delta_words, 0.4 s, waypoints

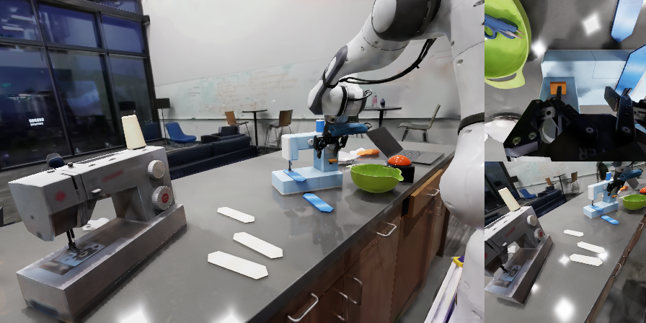R 349 258 994, -7 95 31, -98 -1 -18, 72. Camera 414, -2 25 97, 100 7 0

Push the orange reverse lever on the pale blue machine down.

R right 1 down 27 away 12 tipaway 2 open 1
